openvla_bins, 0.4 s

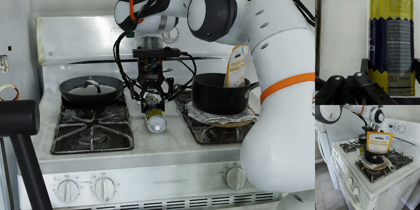R -14 16 1243, 7 100 -6, -99 6 -13, 56. Camera 494, 0 -93 -36

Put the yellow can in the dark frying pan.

128 101 121 182 152 124 49
